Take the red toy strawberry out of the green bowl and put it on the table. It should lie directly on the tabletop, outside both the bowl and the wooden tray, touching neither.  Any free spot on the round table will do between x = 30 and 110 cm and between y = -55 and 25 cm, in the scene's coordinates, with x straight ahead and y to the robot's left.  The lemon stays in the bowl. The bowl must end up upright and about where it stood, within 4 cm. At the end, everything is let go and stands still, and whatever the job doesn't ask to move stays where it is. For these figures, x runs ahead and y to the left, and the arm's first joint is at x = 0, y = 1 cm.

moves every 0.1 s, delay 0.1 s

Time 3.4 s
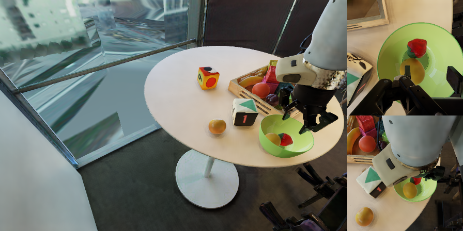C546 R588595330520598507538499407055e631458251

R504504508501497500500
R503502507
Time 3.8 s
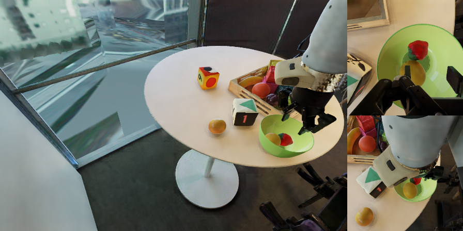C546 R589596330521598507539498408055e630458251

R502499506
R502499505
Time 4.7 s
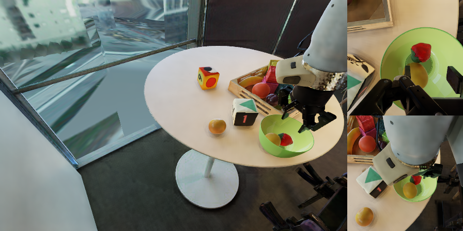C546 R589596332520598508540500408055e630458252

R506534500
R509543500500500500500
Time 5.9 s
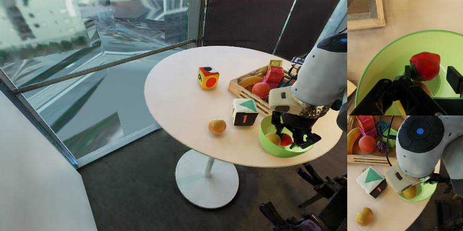C546 R594618332519598508543499410055e618463267

R500507503
R500507504
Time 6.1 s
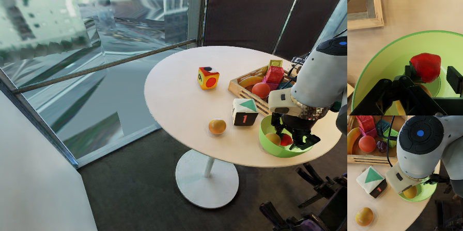C546 R594619331519598508543499410055e617464268

R500506504
R500506504
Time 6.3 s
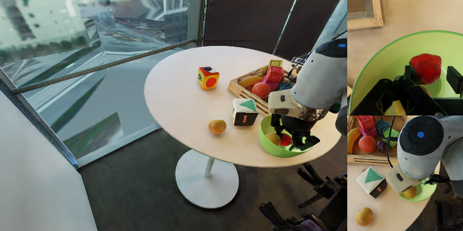C546 R594620331519598508543499410055e617464269

R500504504501502500460
R499502504501502500460
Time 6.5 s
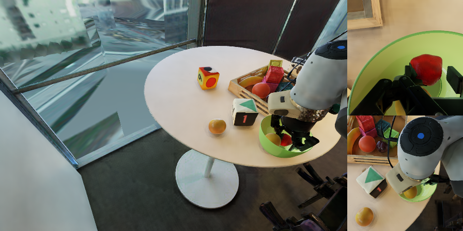C546 R594621332519598508543499410053e616464269

R499501504501502499460
R499500504501502499460
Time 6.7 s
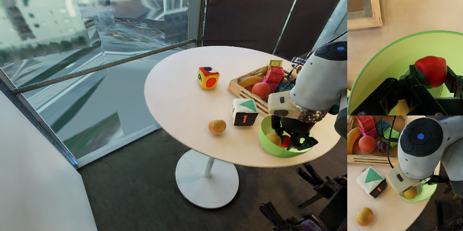C546 R594621332519598508543499410042e616464270

R499500504501502499460
R499500503501502499460
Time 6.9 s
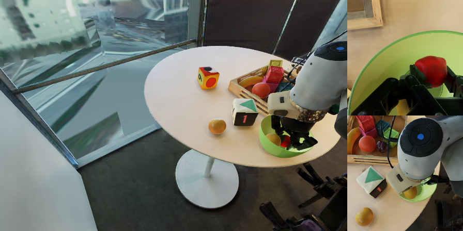C546 R594621332519598509542500409042e616465270

R500500502500502499460
hold
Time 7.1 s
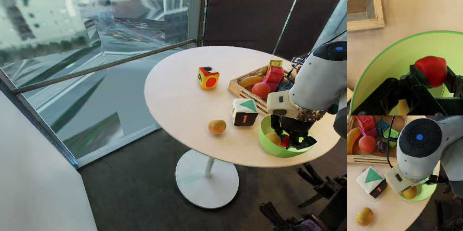C546 R594621333519598509541500409042e616465270

hold
hold
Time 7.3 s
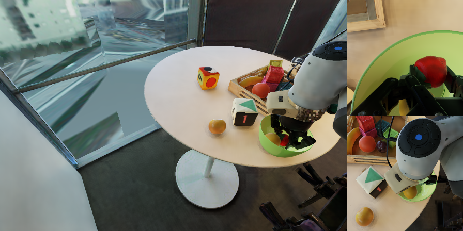C546 R594621333520598509541500409042e616465270

R501500498
R500500498
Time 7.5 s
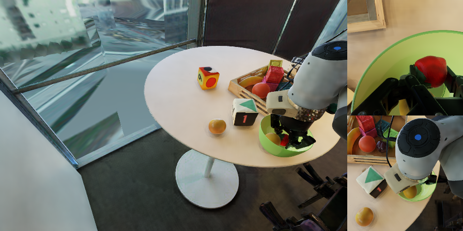C546 R594621333520598509541500409042e616465270

R500500498
R499500498
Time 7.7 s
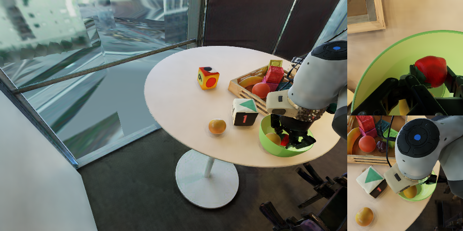C546 R594621333520598509541500409042e616465270

R499500498
R499500498
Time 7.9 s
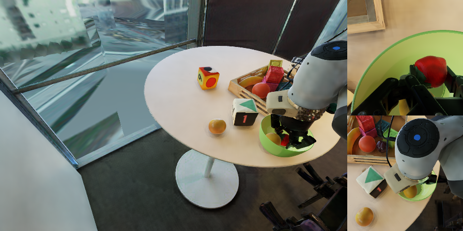C546 R594621333521597509540500409042e616465270

R499500498
R499500498
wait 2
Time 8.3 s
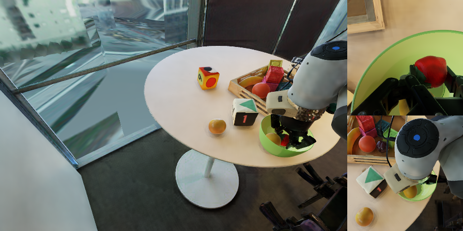C546 R594621333520598508540499408042e616465270

hold
R499488499
R499476499
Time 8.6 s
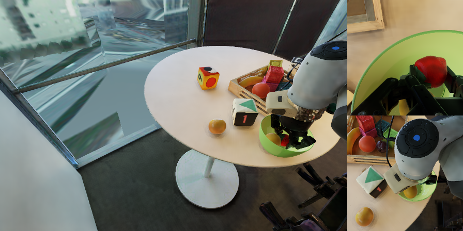C546 R594621333521598508540499408042e616465270

R498455501
R497437503
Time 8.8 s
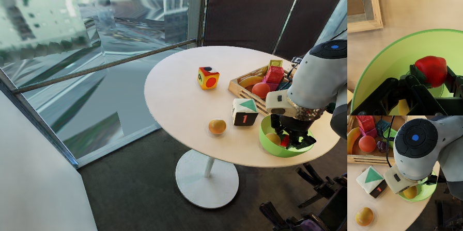C546 R594619332521597507539498408042e617464268

R487427513502498502490
R478425519502498502490
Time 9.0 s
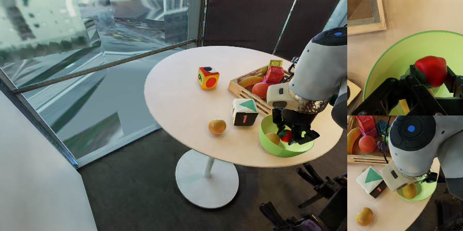C546 R593610334522597507539498408042e621461262

R471443525502498502490
R466462529
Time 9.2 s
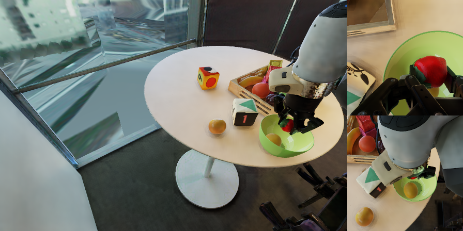C546 R588600337520598508539500408042e625460258

R465479532
R476492525
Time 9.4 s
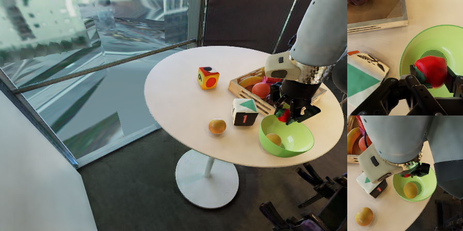C546 R583595340519598509540501408042e624460257

R475499529
R473502532
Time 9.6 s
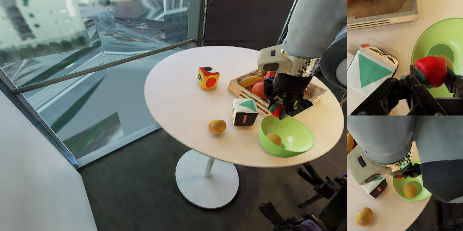C546 R579594343519598509540501408042e622460259

R468502537
R474501531
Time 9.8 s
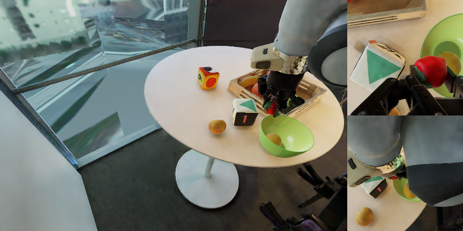C546 R575594347519598509540501408042e619462262

R472501533
R471501535
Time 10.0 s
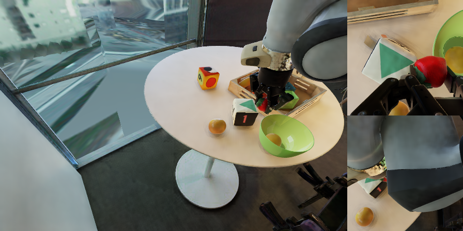C546 R571594350519598509540501408042e616463265

R467500539
R474500533
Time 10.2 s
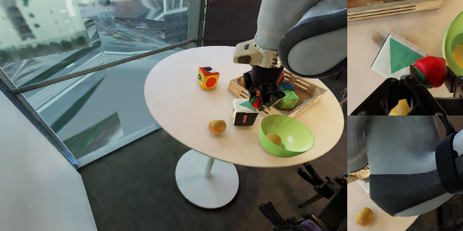C546 R566594354519598509540501408042e613465268

R473501534
R471501536
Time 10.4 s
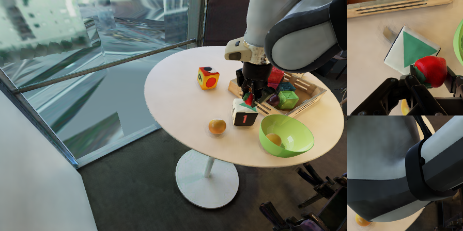C546 R562595358519598509540500408042e610467271

R467500540
R474500534
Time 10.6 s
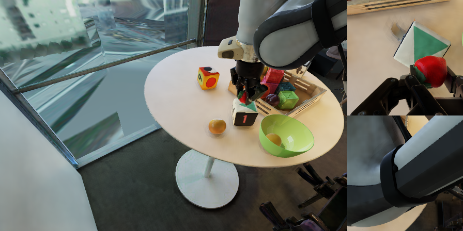C546 R558594361519598509540500408042e607469274

R473504535
R472507536
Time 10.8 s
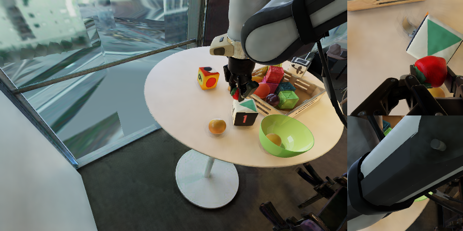C546 R554595365519598509540500408042e604472277

R468509540
R475508534
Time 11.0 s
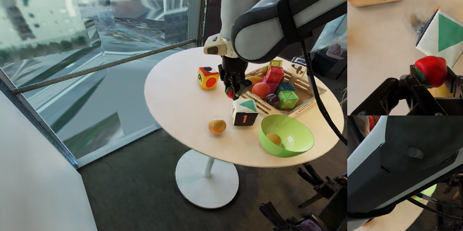C546 R549596369519598509540500408042e601475280

R478517532
R480526530
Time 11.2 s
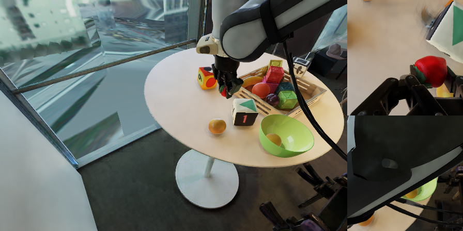C546 R545599372519598508540500408042e597479283

R482530529
R486536526
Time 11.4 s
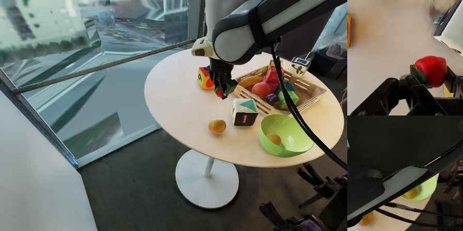C546 R542603375520598508540499408042e594483286

R490537522
R493535520
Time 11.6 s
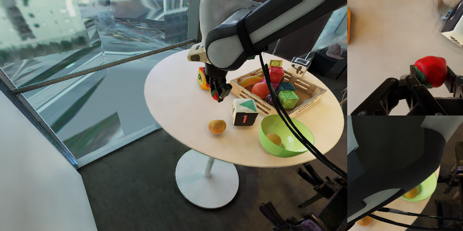C546 R541608375521598507540498409042e593486288

R495526519
R496521517
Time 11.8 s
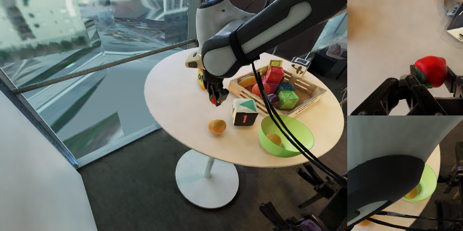C546 R541613376521598507541497409042e591489290

R497516516
R498513515
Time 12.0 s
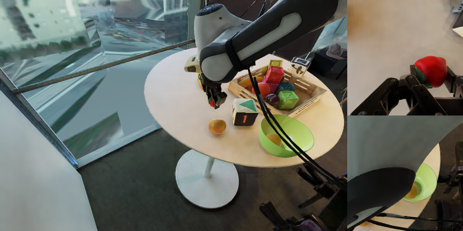C546 R540617376521597507541497409042e590491291

R499511515
R499508514502500502490
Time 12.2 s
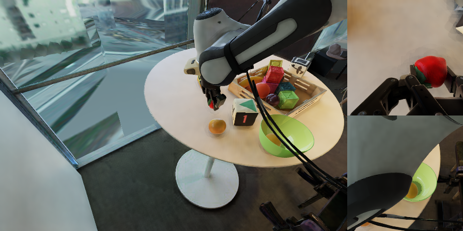C546 R540618376521597507541497409042e589492292

R500508514502501502490
R500508514503501502490
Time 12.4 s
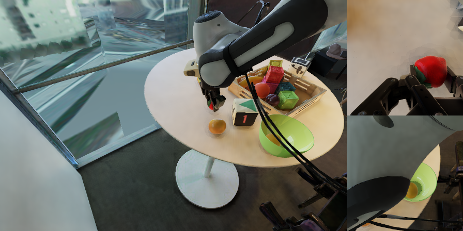C546 R540619376521598506541497409042e589493292

R500508515503500502490
R500509514503500502490
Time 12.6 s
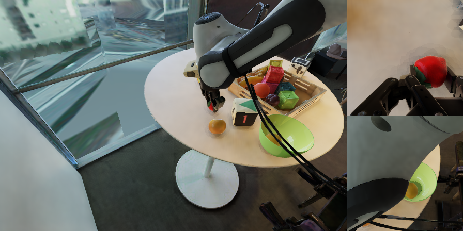C546 R540621376521598506541497409042e589494292

R500506514503500501490
R500503514503501501490
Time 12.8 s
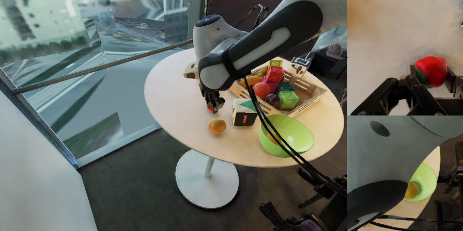C546 R540622376521598506541497409042e588494293

R500501514503501501490
R500502514503501501490
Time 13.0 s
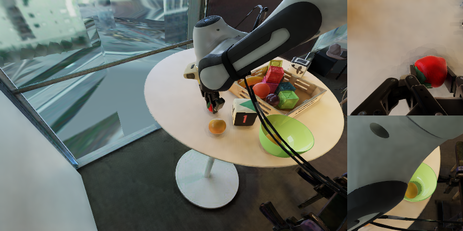C546 R540622376521598507541497409042e588494293

R501502514
R501502514
R501502513
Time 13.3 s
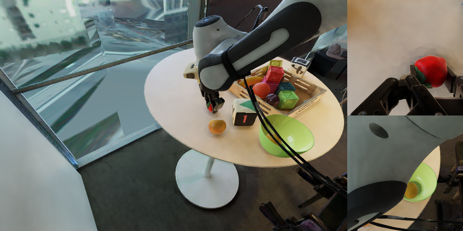C546 R540622377520598507541498409042e588494293

R502502510
R501502508
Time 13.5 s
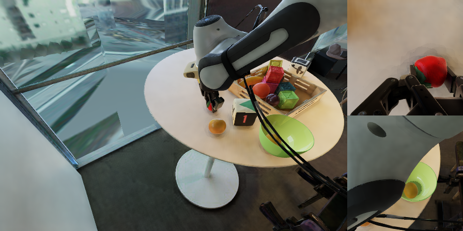C546 R540622378520598507540499409042e588495293

R502502506
R502501505
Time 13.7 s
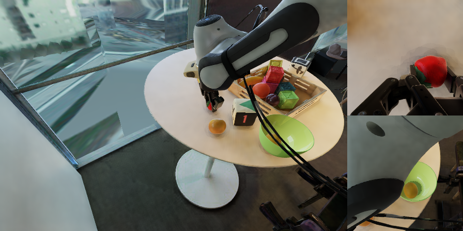C546 R540622379520598508540499408042e589495294

R502501504
R502501503
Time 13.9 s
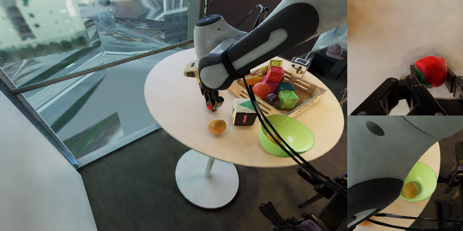C546 R540622379519598508540500408042e589495294

R502501502
R502501502
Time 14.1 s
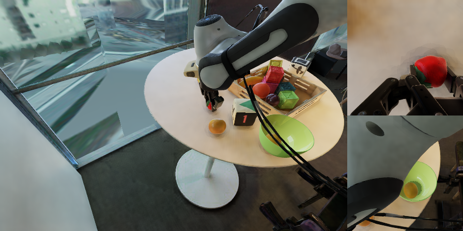C546 R540622380520598508540500409042e589495294

R502501501
R502501501
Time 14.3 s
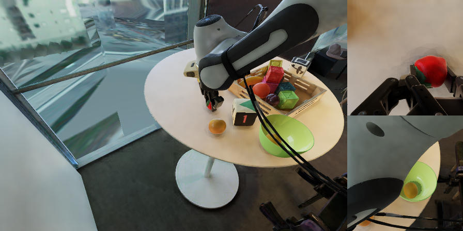C546 R540622380520598509541500409042e588495294

R502501501
R502500500500500500526
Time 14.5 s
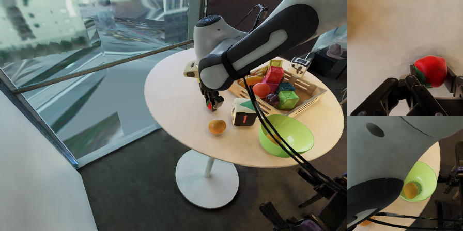C546 R540622380520598509541500409042e588495294

R502500500500500500526
R502497500500500500526
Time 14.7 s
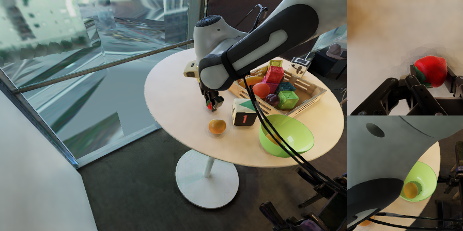C546 R540622380520598509541500409053e588496294

R501493499499500500519
R498479498499500500511
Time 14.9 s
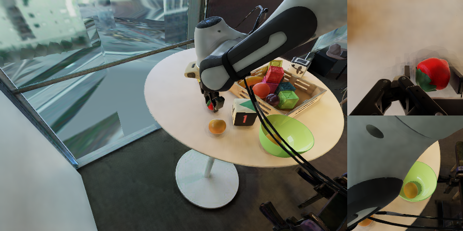C546 R541623381520598509540500408067e589496294

R497466497
R497451495499499500520
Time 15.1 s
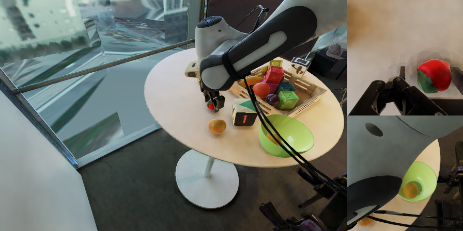C546 R540622382519598510540501408068e589495294

R500437492498499499520
R502430489498499499517
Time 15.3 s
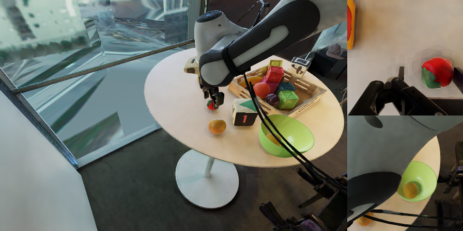C546 R540616383519598511540502408080e590493293

R503428487497499499508
R503437485497498499500
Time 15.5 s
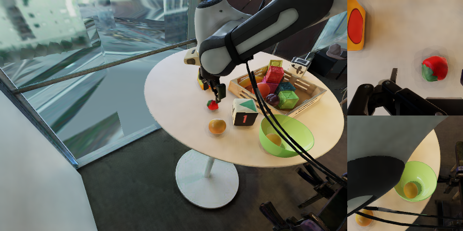C546 R540607384519597511539503408088e591490291

R503447484497498499500
R502464484497498499500
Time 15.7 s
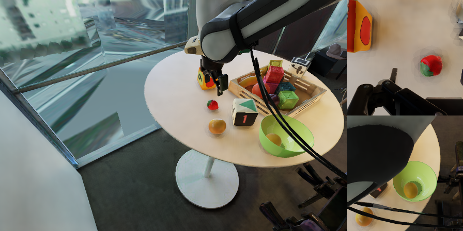C546 R540599384519597511539503408088e593487289

R502478484496498499500
R502486484496497499500
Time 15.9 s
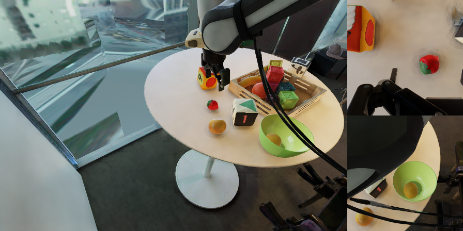C546 R540596384519597511539503408088e594485289

R502490484496497499500
R501490485496498499500
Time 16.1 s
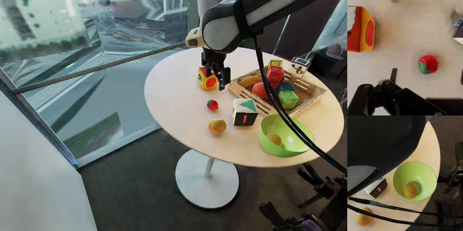C546 R540596384519597511539503408088e594485288

R501490485496498499500
R500490487497498500500
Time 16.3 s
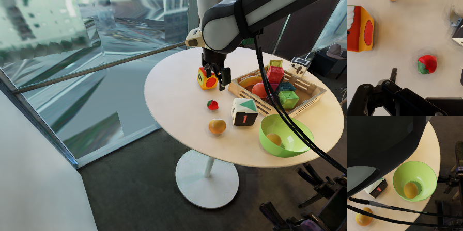C546 R540596382520597510540501408088e594485288

R500491490
R501494493
